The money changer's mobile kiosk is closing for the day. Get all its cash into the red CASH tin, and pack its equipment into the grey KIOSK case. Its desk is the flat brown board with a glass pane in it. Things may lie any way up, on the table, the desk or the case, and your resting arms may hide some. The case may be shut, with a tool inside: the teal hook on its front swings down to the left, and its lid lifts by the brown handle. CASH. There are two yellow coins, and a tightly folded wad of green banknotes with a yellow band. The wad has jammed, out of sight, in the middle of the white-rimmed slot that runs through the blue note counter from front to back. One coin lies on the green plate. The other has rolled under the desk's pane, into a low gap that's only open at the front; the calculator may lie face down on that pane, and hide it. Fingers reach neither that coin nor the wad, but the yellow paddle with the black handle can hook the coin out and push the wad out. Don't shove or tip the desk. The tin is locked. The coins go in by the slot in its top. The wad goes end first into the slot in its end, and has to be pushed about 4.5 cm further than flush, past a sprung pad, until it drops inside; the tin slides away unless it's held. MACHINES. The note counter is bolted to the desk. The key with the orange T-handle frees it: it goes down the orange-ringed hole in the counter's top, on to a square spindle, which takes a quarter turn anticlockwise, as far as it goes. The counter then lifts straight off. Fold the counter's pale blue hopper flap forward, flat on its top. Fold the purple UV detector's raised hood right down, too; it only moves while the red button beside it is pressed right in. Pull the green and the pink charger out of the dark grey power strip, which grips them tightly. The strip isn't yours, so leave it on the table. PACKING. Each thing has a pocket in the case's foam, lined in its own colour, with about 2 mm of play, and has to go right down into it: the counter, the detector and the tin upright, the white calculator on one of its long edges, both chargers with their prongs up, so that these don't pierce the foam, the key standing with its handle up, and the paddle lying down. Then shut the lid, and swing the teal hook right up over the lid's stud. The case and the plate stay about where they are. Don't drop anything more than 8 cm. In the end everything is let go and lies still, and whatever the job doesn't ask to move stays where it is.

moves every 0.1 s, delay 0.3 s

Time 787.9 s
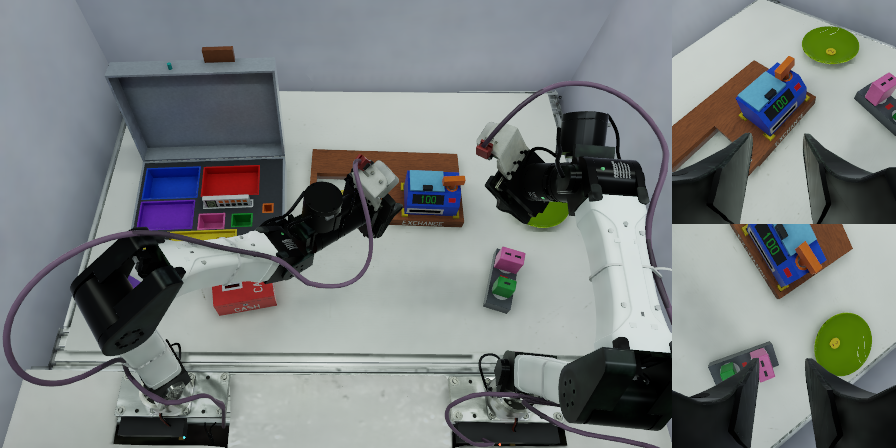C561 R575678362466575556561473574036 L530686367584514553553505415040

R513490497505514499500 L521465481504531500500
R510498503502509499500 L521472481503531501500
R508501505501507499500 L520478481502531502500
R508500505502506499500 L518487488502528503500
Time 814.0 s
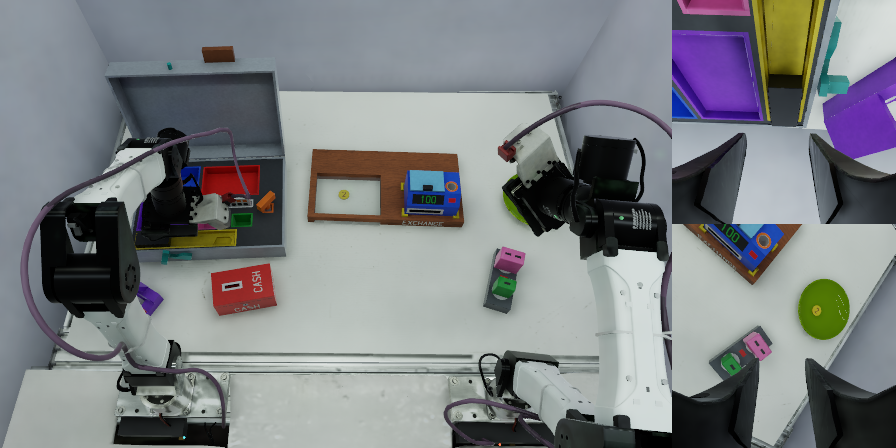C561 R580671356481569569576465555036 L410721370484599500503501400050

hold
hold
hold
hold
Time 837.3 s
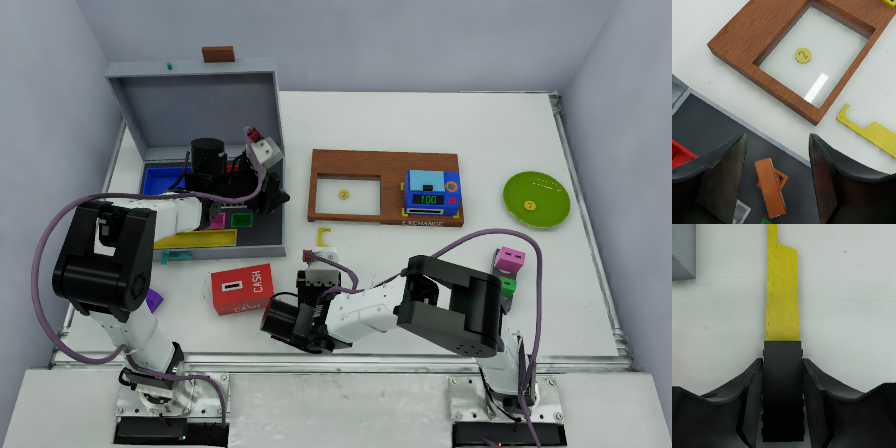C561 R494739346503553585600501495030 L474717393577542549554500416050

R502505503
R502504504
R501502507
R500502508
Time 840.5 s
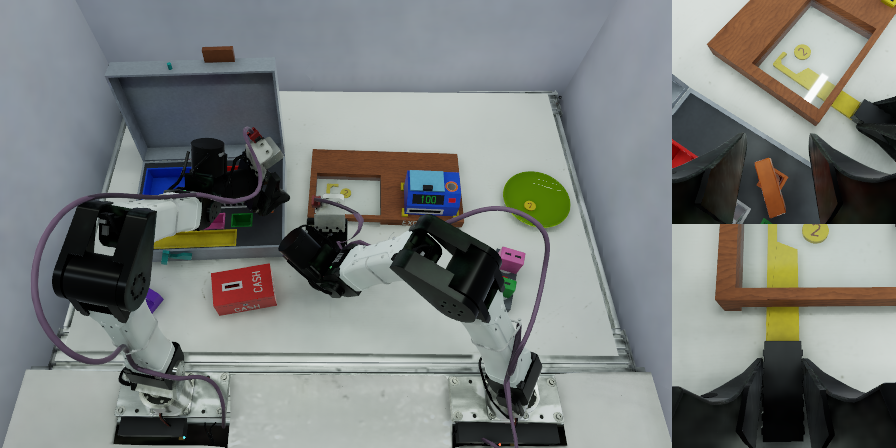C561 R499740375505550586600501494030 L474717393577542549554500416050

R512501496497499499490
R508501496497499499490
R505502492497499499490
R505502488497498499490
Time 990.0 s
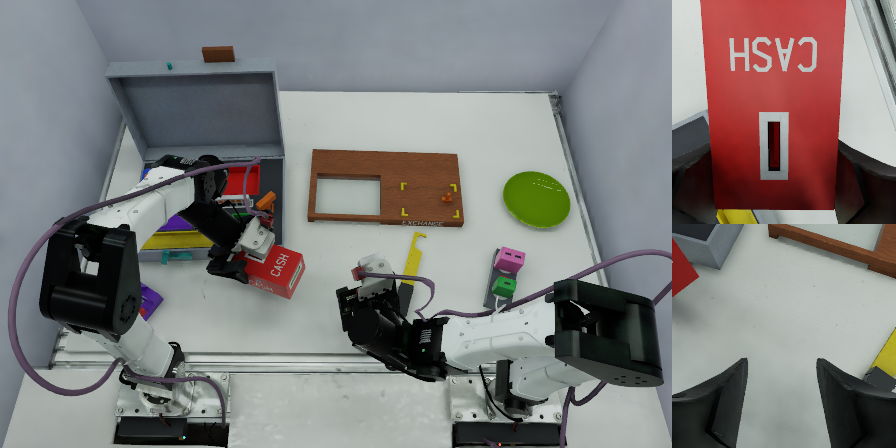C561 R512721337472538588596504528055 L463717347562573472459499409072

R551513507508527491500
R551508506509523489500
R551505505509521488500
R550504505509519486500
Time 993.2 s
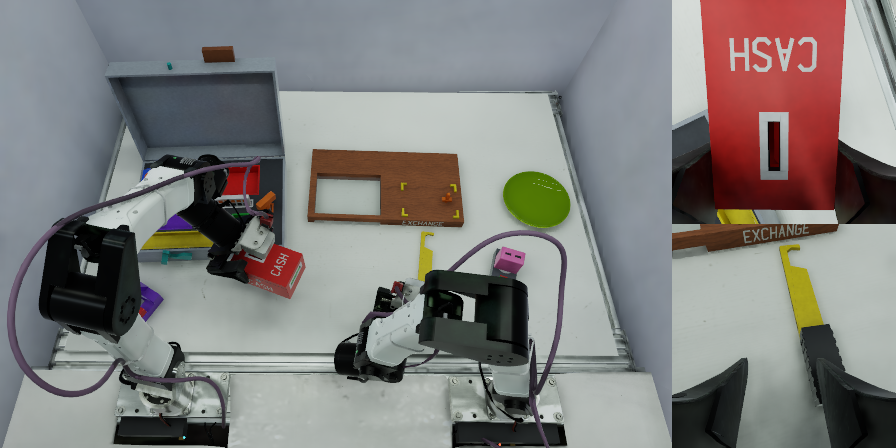C561 R537734339531527591595499469055 L463716347563573472460500409072

R498499501
R498499501
R498500501
hold
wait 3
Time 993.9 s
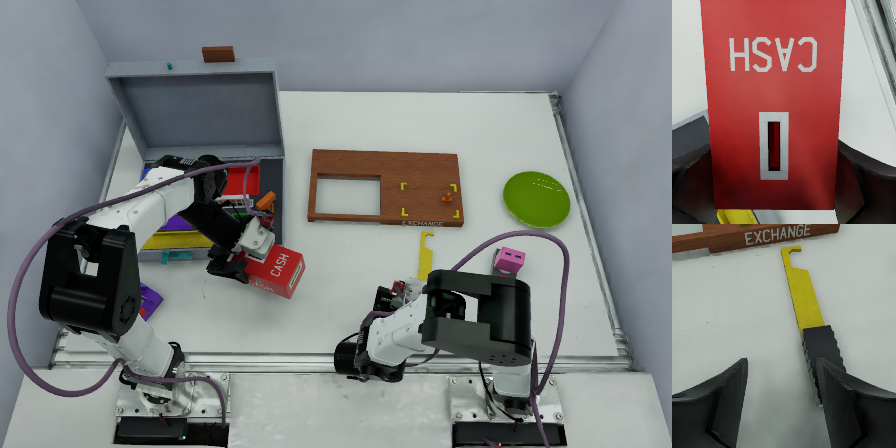C561 R537733339530527592595500469055 L463717347563573472460500409072

hold
hold
R506491499496498501500
R512483498492495502500
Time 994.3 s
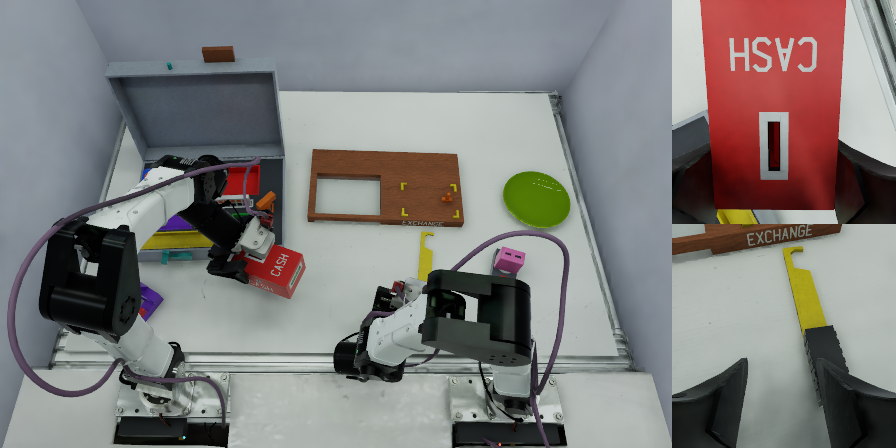C561 R537733339530526592595500469055 L463717347563573472460500409072

R518482497488493503500
R517489496485491502500
R513502495484491499500
R508510494485491496500
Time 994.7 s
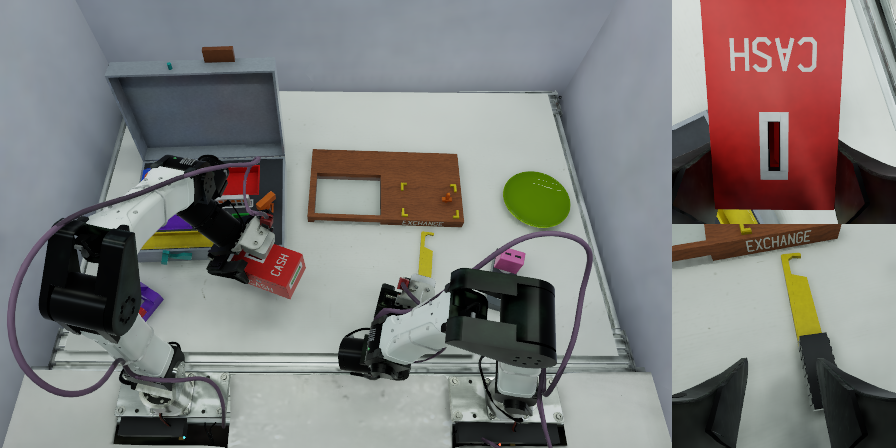C561 R540727339526529592596504471055 L463717347563573472460500409072

R504514494486491497500
R502516494487492498500
R503517494488493499500
R502516495489493500500
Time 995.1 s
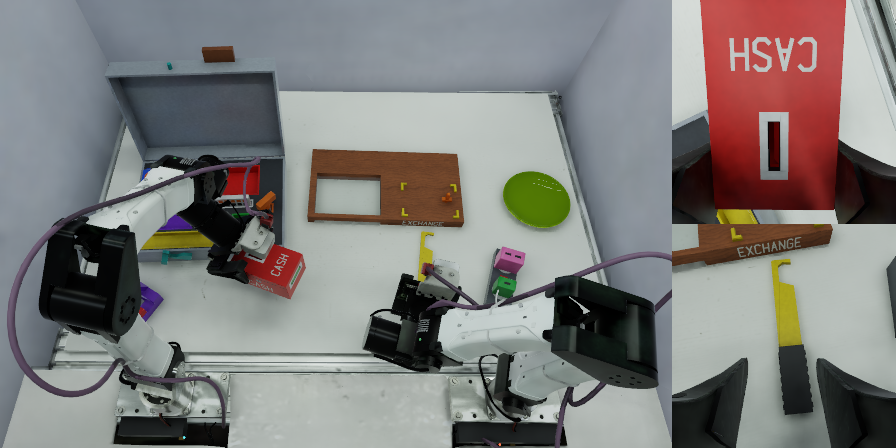C561 R545725339520538590597502477055 L463717347563573472460500409072

R502516494490493501500
R500514495491494501500
R496511495493495501500
R494510496494496501500
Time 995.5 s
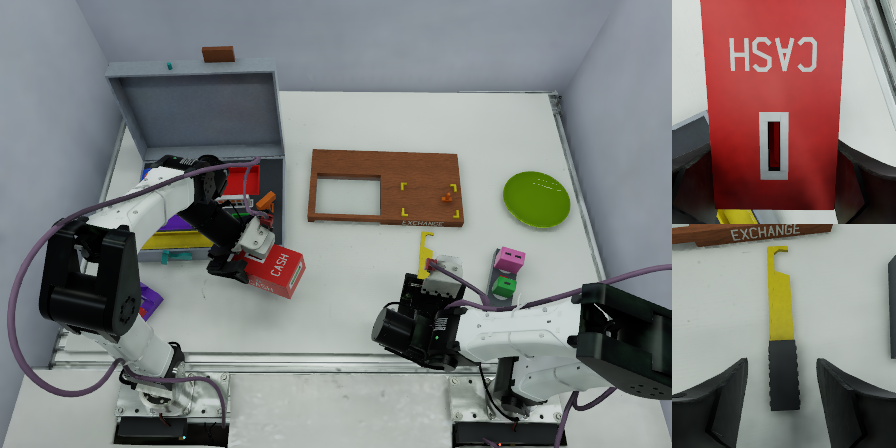C561 R548727339517545588598500481055 L463717347563573472460500409072

R495509496495497501500
R496509496496498501500
R496509496496498502500
R497508496497499501500
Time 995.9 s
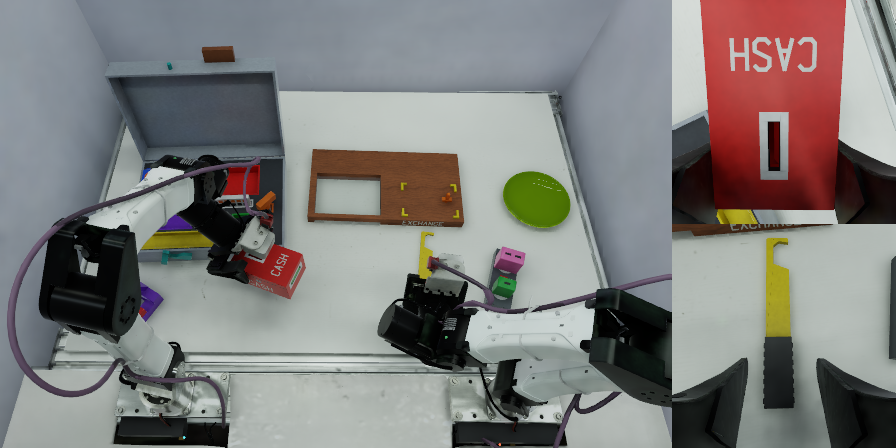C561 R548728338515547587599499483055 L463717347563573472460500409072

R498506497
R499503498
hold
hold
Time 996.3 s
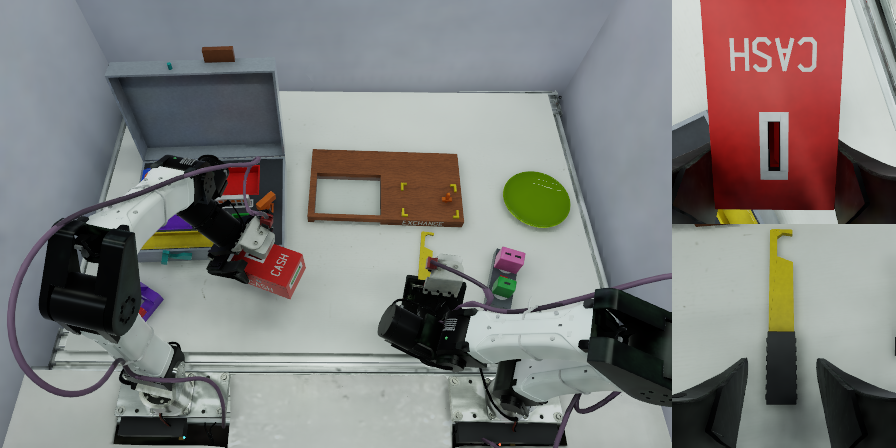C561 R547730338514550586599499484055 L463717347563573472460500409072

hold
R500502502
R500505503
R500510505
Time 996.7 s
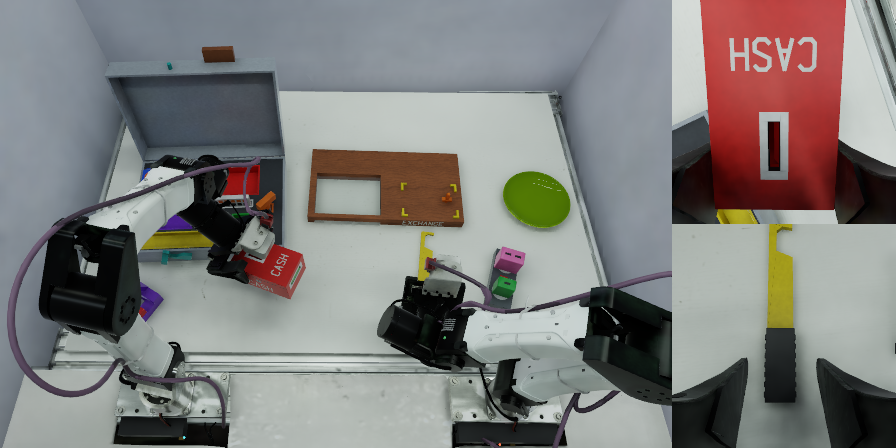C561 R547730337514550585599499485055 L463717347563573472460500409072

R501513506
R501514508
R499512509
R497508508
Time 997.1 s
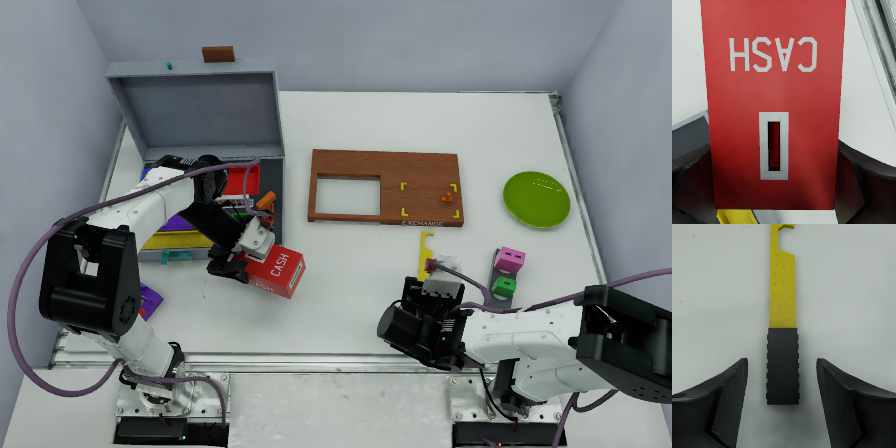C561 R547733338514550585599500484055 L463717347563573472460500409072

R496506507
R496505507
R498506507
R500506506
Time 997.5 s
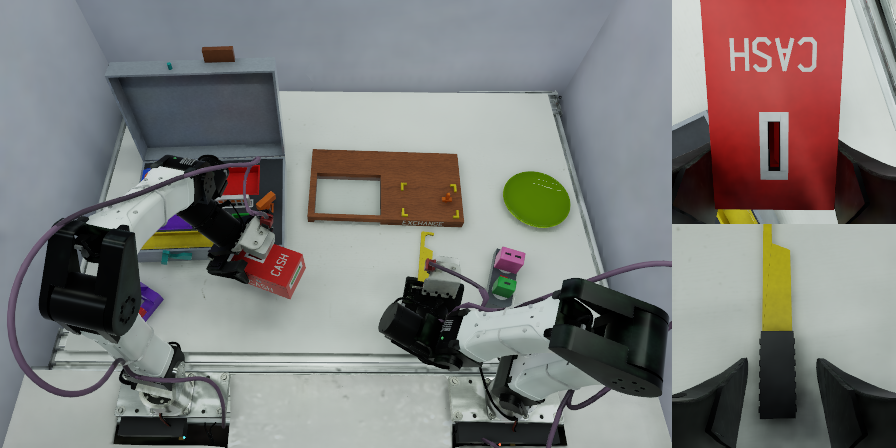C561 R548736340514550585599500483055 L463717347563573472460500409072

R499505506
R498505506
R499505505
R499503503
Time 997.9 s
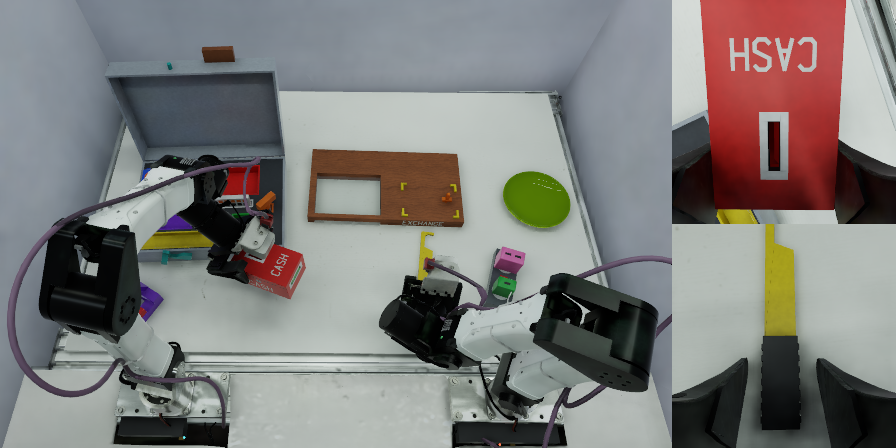C561 R548739341514550585599500483055 L463717347563573472460500409072

R499501502
R499499502
hold
hold
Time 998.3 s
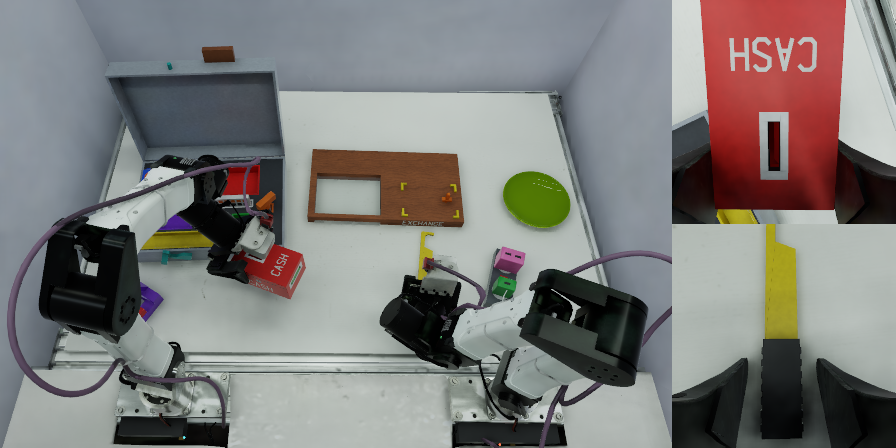C561 R548740342514550586599501484055 L463717347563573472460500409072

hold
R501500500500500500461
R501500500500500500461
R500500500500500500472
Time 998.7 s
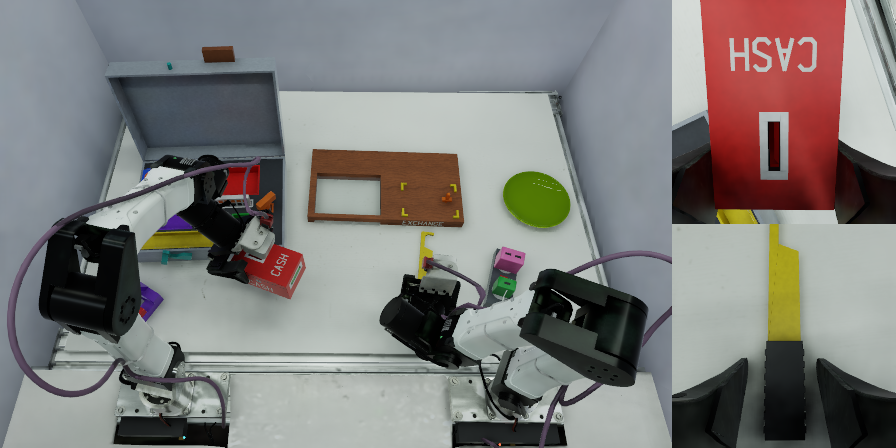C561 R547740342513550586599500484055 L463717347563573472460500409072

R500500500500500500487
R500500500500500500487
R500500500500500500487
hold
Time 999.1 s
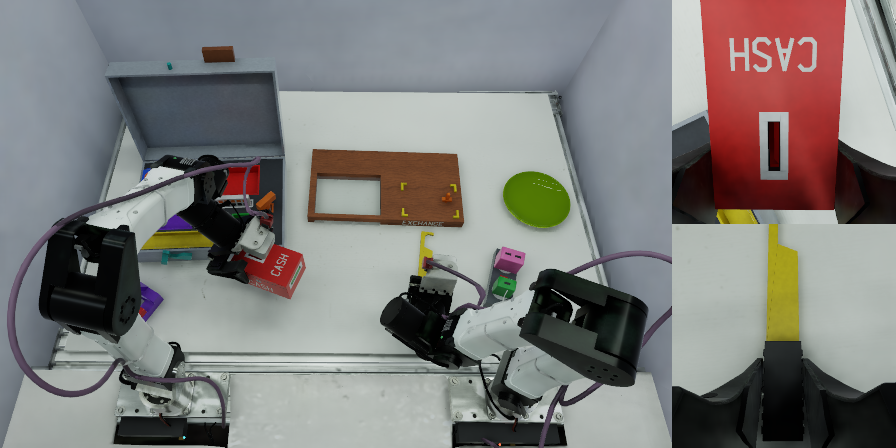C561 R548740342513550586599500485030 L463717347563573472460500409072

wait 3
R500497500
R500495500
R500486500
R500479500
R497470498500496500490
R493465497500492499490
R490466492499484498490
R488469488499479496490
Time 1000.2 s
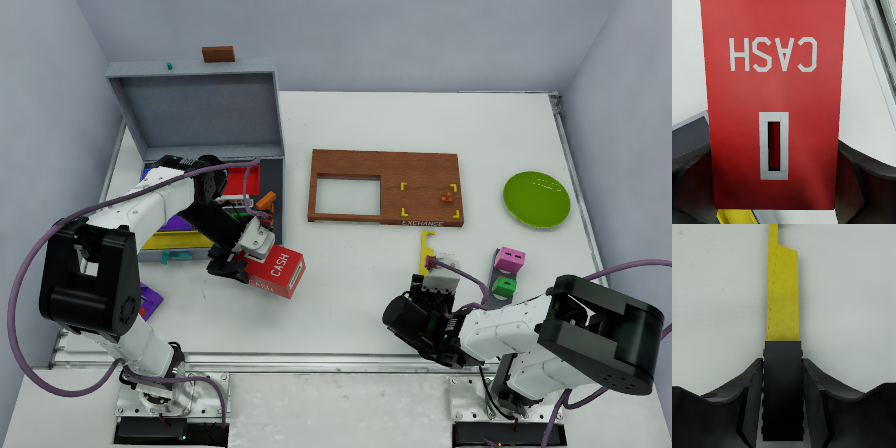C561 R548735342512550586599502485030 L463717347563573472460500409072

R485473485498474495490
R483477482498472493490
R484480481498471492490
R483480481498470493490
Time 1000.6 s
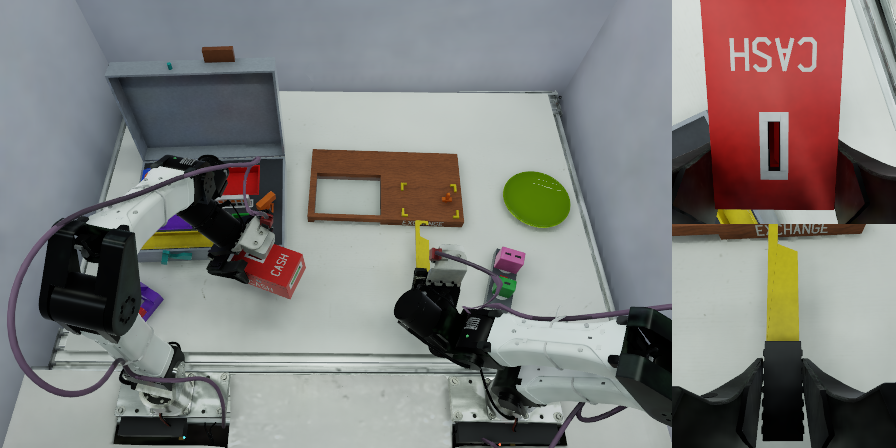C561 R544724341497548588600506500030 L463717347563573472460500409072

R482478481499470494490
R480476481499469495490
R478476482499469496490
R477476482499469498490
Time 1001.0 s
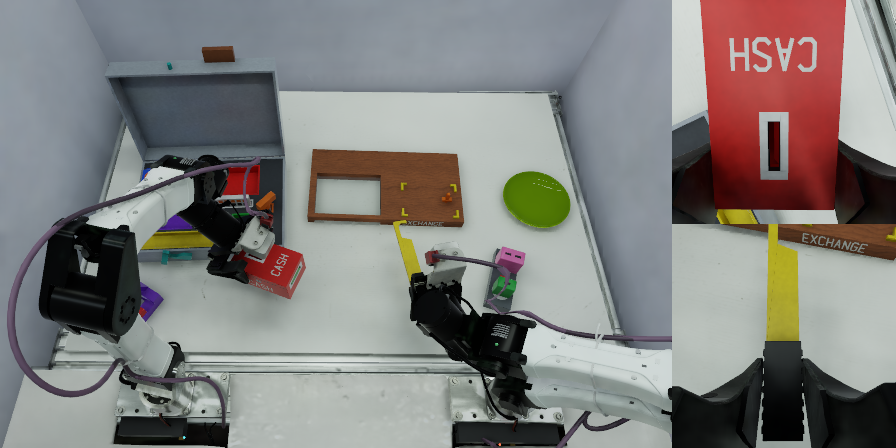C561 R541718337476548584597504525030 L463717347563573472460500409072

R476479482500469499490
R477481482500469500490
R475481481500468501490
R474478481501468502490
